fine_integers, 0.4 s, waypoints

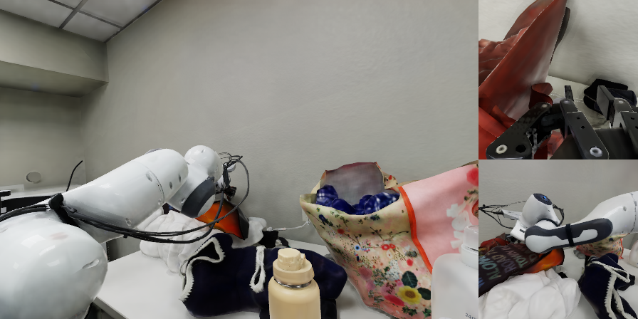R 873 395 216, 68 30 -67, 32 -94 -10, 34. Camera -74 -425 437, 79 61 -2, 61 -79 -6
87293,39525,21640,-26561,-3796,-11428,3404

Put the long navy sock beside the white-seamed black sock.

87396,39609,21705,-26483,-3790,-11456,3461
